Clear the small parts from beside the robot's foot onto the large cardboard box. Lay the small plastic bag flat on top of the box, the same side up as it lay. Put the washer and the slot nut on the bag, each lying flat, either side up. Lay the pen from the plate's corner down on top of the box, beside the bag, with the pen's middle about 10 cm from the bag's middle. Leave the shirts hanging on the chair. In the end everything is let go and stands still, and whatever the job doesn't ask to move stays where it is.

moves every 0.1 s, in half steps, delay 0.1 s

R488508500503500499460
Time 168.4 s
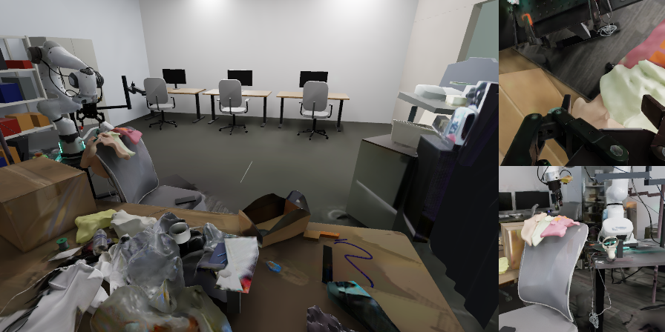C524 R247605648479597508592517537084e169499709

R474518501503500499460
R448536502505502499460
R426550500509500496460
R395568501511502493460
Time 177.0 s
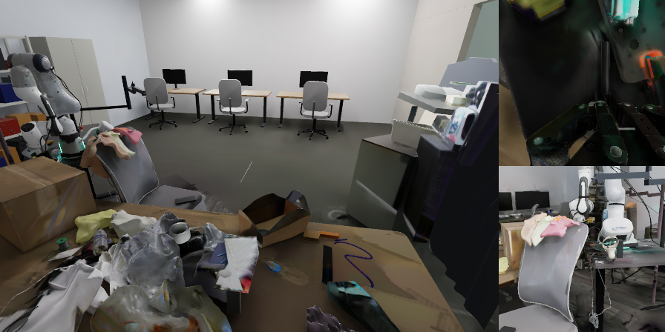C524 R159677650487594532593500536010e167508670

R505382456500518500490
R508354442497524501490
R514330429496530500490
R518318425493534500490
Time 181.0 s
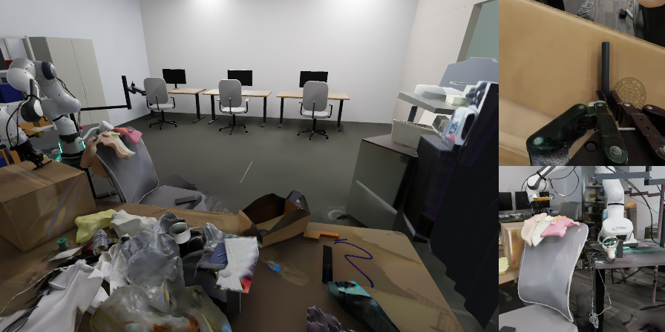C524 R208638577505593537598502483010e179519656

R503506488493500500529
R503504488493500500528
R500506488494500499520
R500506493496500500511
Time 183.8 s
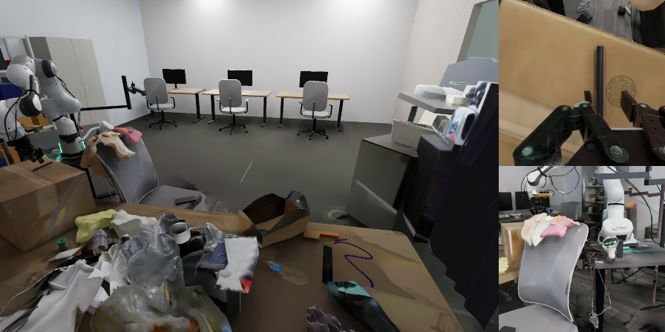C524 R208631575505594534598501483039e179516658

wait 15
R502500501e502500501
R503494506499498502500e506494510
R506486517497498505500e509486524
R511474532495498509500e512474542
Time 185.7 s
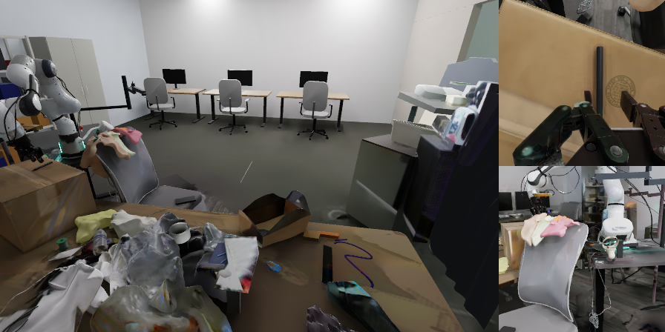C524 R209631575505594535598501483039e179516659

R515458550493498512500e514462564
R515446569491500511500e508448586
R516436588489500510500e498440603
R514432603491502507500e482436614
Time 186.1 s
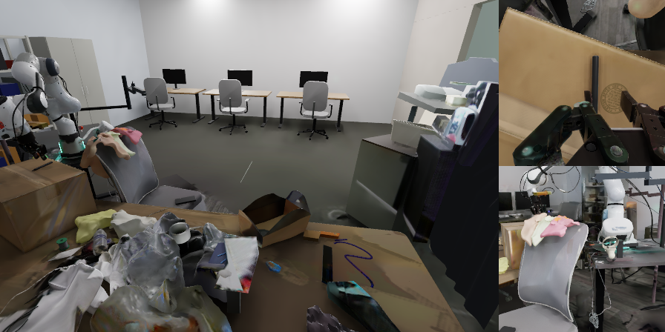C524 R212627580500595532599506484039e181513664

R515436617492502502500e463436619
R515446629495502497500e440440618
R517460642498502492500e421448611
R518474652503502488500e402456600
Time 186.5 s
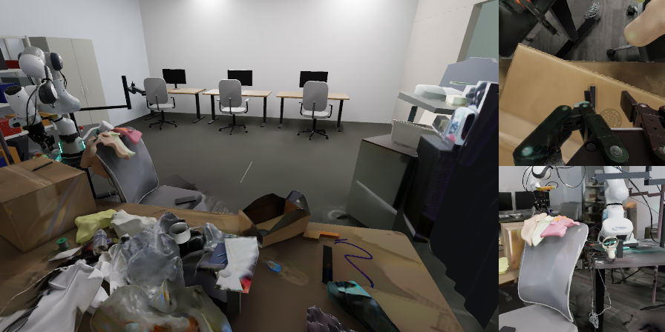C524 R215618593496595530598509484039e179506677

R520490660506502485500e387466587
R529508672511500481500e368478567
R538528689518498478500e355492542
R544544706526494476500e344504517
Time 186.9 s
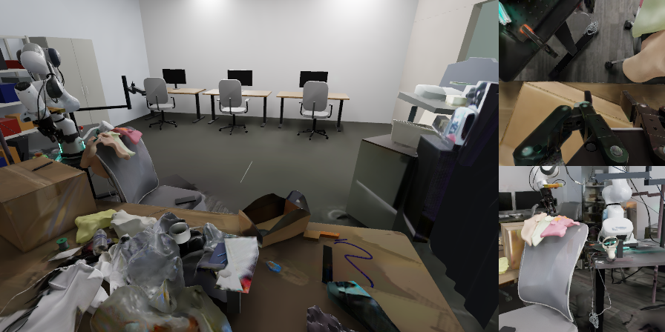C524 R217615613499594534598507484039e169502687

R543554711531492474500e346518491
R541554707535492476500e353530470
R540552702536490477500e365538453
R536548692537490480500e381544442
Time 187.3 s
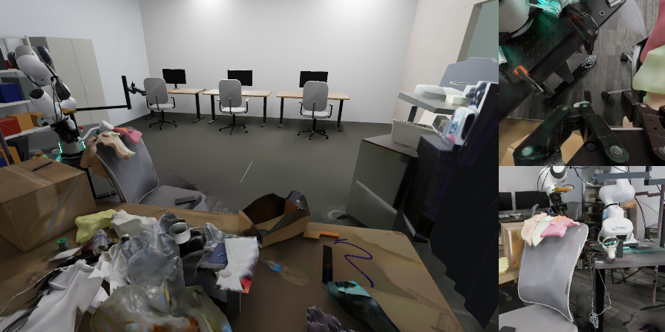C524 R222622641502587549599503489039e153502688

R530540678535490484500e396548437
R525532656531492486500e414548438
R520524628526494487500e428544444
R518516592519498488500e445536456
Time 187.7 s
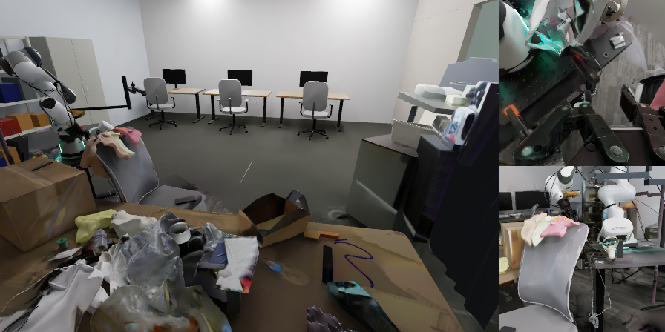C524 R224628664501578562600501497039e143506681

R518510557512500491500e458528469
R518506533507502492500
R516506521504504493500
R514506515504504493500
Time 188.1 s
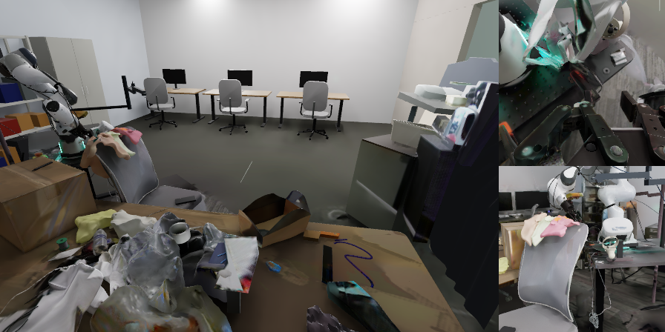C524 R224629672501575566600499499039e139509678

R514508515503504495500
R513508514503504495500
R511506516
R507504511
